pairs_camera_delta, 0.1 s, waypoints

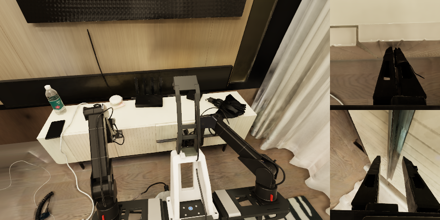R 210 211 1158, 40 -5 92, -9 -100 -1, 25. L -318 155 1056, -7 6 100, 99 -10 7, 0. Camera 1066, 0 -76 -65

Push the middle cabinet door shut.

R: position x=+7 y=+1 z=+12 rotation rx=-0.3 ry=-0.2 rz=-0.1 grip=-1 | L: position x=-12 y=-15 z=-14 rotation rx=+5.6 ry=-2.3 rz=+1.0 grip=+1
